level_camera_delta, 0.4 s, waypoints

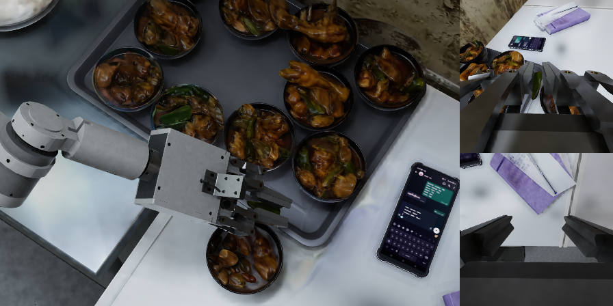R 353 865 -27, 1 100 3, 84 1 -54, 74. L 61 921 257, 74 67 -8, -20 11 -97, 13. Camera 1043, 0 94 34, 100 0 0

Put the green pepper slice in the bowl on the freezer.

R500500500500500500500 L488503486500499500498
